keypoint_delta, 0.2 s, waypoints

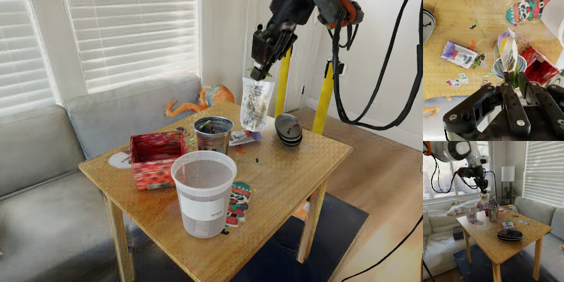R 100 170 552, -31 94 14, -65 -10 -76, 18. Camera 435, 0 52 85, 100 0 0

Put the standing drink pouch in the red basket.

R422478499503500497520503533
